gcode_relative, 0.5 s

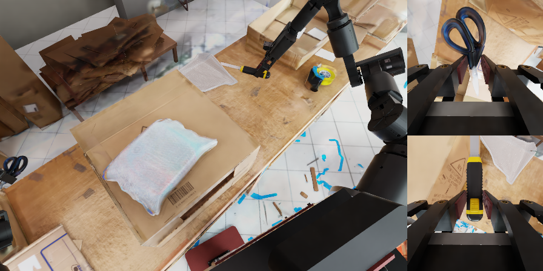R 565 -408 433, 24 24 -94, 67 -74 -1, 34. L 536 595 427, 0 1 -100, -77 -64 0, 27. Camera 28 137 1110, 45 -23 -86, -46 -89 0

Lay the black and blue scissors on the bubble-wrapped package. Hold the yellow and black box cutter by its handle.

T1 G91 G1 X-13.3 Y19.0 Z12.3 A0.0 B0.1 C4.0 S28.3
T2 G91 G1 X-8.7 Y-26.8 Z6.0 A0.0 B0.0 C-0.3 S21.3
